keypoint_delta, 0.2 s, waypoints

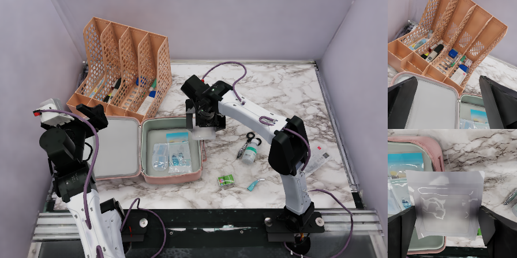R 42 837 493, -4 94 33, 100 2 4, 83. L -315 657 436, -13 6 99, 91 -40 14, 89. Camera 968, 1 87 50, 100 -1 0

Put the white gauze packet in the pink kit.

R465497485517502506504498491 L500500500500501500500501500
